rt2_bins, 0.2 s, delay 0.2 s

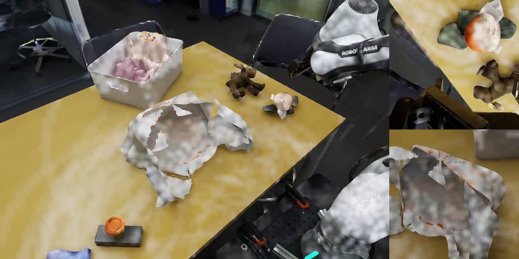R 446 -285 211, 41 -21 -89, 31 95 -8, 88. Camera -21 495 746, 59 -38 -71, -55 -84 0

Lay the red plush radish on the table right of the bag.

0 128 128 127 127 128 129 0
